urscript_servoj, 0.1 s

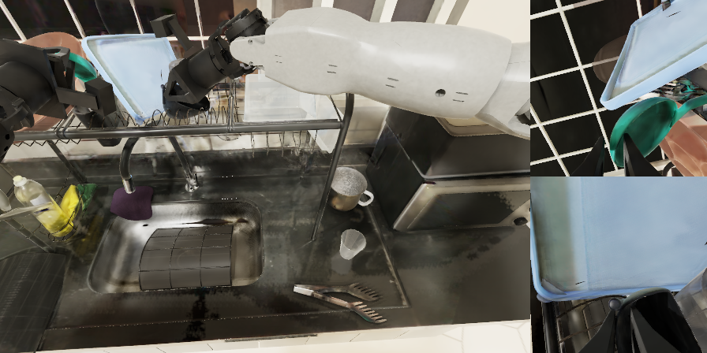R joints -94 -20 92 86 -94 -35 7, 632 241 504, 21 80 -57, 95 -31 -8, 12. L joints 42 93 -40 -131 -15 37 13, 575 371 601, 100 0 -6, -5 24 -97, 15. Torso joints -119. Base. Head 0 49. Camera 158 59 786, 66 -1 -75, -1 -100 0
servoj([-1.6401, -0.3530, 1.5979, 1.5095, -1.6344, -0.6119, 0.1251]) # right
rq_move(221) # right
servoj([0.7318, 1.6274, -0.7038, -2.2827, -0.2556, 0.6438, 0.2335]) # left
rq_move(213) # left
set_torso([-0.119])
set_base([0.000, 0.000, 0.0000])
set_head([0.0000, 0.8520])

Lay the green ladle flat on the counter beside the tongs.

servoj([-1.6411, -0.3536, 1.5957, 1.5147, -1.6406, -0.6163, 0.1205]) # right
rq_move(255) # right
servoj([0.7323, 1.6273, -0.7030, -2.2821, -0.2565, 0.6436, 0.2380]) # left
rq_move(255) # left
set_base([0.000, 0.000, -0.0003])
